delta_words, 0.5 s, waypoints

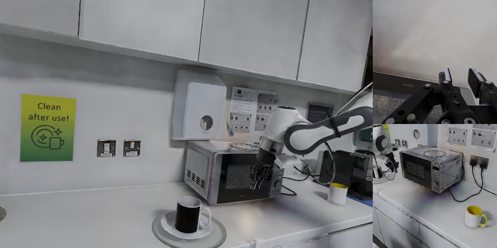R 319 316 924, -15 97 20, -78 0 -62, 29. Camera 474, 1 10 99, 99 -11 0

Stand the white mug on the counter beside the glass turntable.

R right 83 up 3 away 41 cw 7 open 1
